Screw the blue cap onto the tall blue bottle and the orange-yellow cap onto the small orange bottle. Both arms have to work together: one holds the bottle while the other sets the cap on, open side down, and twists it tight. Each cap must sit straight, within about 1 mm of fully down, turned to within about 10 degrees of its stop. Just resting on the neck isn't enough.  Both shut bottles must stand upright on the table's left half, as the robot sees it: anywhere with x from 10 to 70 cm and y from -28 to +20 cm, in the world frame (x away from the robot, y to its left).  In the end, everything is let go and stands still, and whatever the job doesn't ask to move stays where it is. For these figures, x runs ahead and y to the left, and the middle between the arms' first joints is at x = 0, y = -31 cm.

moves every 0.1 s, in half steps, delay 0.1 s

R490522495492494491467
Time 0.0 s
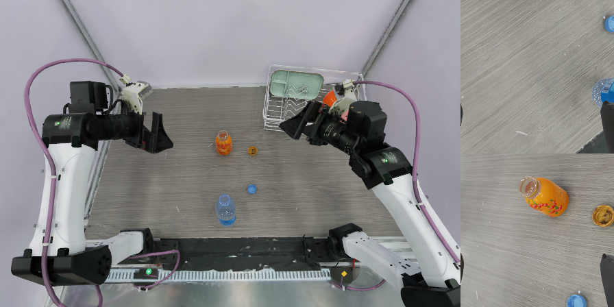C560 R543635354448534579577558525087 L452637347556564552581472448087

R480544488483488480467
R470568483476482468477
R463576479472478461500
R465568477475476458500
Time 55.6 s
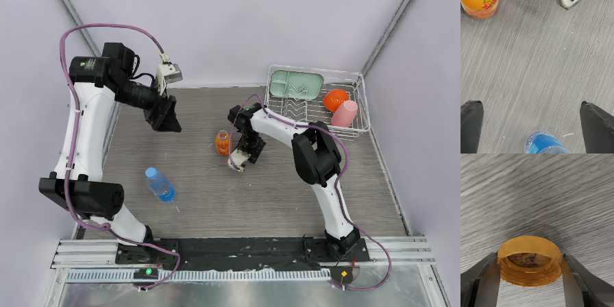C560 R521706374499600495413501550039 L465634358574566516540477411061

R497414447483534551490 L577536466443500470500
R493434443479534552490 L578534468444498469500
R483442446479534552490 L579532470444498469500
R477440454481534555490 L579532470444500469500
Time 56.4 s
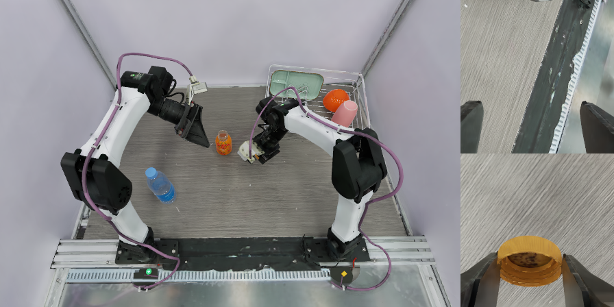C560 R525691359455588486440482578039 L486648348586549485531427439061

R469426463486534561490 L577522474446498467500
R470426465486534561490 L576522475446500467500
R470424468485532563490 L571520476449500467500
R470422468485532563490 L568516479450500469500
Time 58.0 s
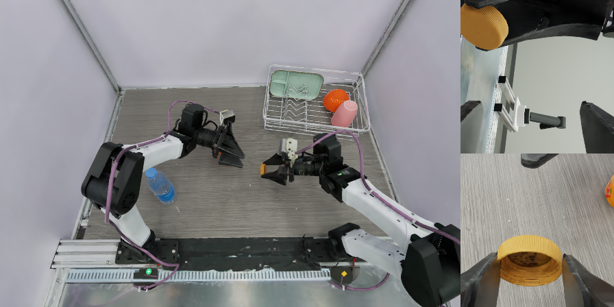C560 R524669335405523519518494598039 L510660341596507473507400496061

R495440491503512531490 L507502481494506492500
R492440496505510527490 L507504484495506494500
R492446496505510525490 L507504484495506494500
R494452492502510524490 L509506482495506494500
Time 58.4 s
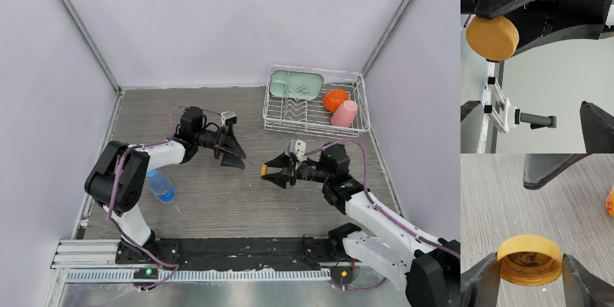C560 R524666334404514525525499597039 L512660341596504473504400499061

R492452488504510523490 L507510481493504495500
R492450488504510523490 L507510481493504495500
R492456494506508519490 L504508483496504498500
R494462500507504515490 L502506487
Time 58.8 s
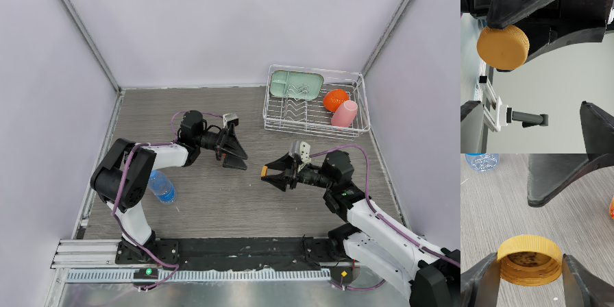C560 R524664331405508529529504596039 L513660340596501471502400503061

R494468502508502512490 L501506489
R494470502508500509490 L501506489
R496474501509500508490 L501506489
R496476501509500508490 L501506489
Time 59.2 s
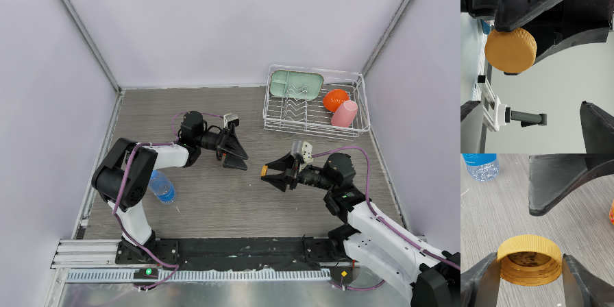C560 R524662331405505530531505595039 L513660340596501471502400503061

R496478501510500505490 L499506490
R496482501507500505490 L498506491
R497488500 L498504494
R500492500
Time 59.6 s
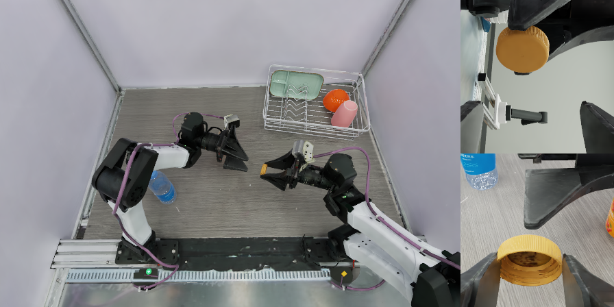C560 R524660332405502530531503595039 L513661338595501470502400503061

hold
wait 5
L518502493
L534502487
L545502485
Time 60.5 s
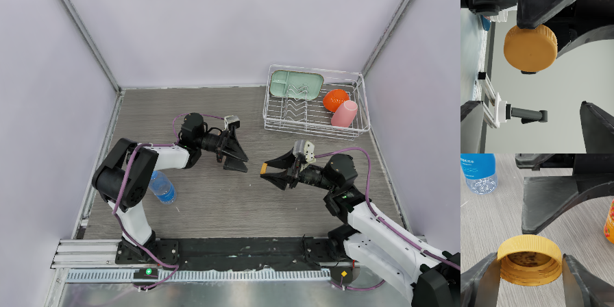C560 R524659332405501531531502595039 L514661337595501469502400503061

L548504491
L541502502500492500500
L529498512502490499500
L526496515503490497500
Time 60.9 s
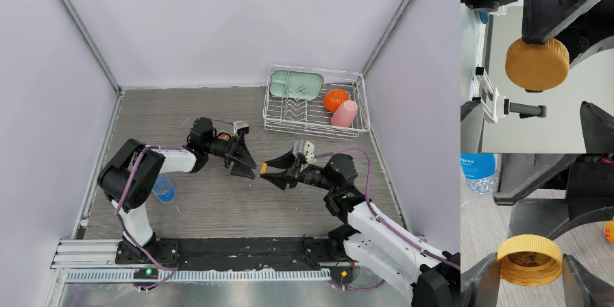C560 R524659332405501531531502595039 L520662333594501466503400505061

L524494516503490497500
L526494512503492497500
L528494511503494497500
L528492511505494496500
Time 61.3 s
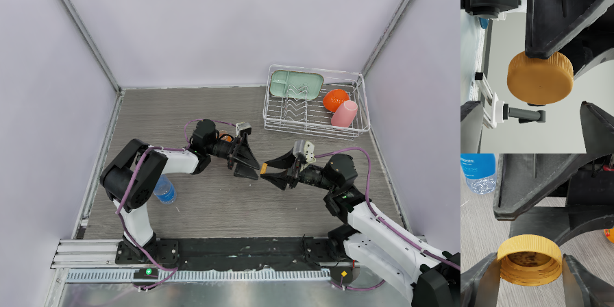C560 R524659332405501531531502595039 L522663332595501467503400505061

L527492514505492496500
L523488517505492496500
L517486520507492496500
L512486521507494496500
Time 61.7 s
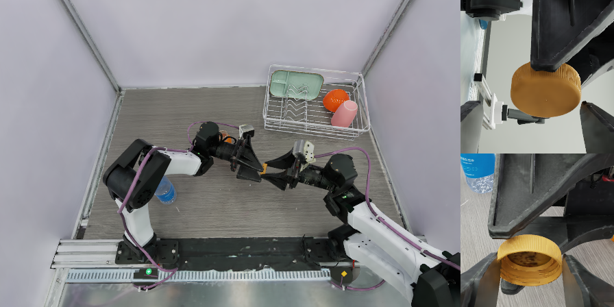C560 R524660331405501531531502595039 L524664331595501467503400506061

L512486521507494496500
L512486521507494496500
L511486519507494496500
L510490518505494496500
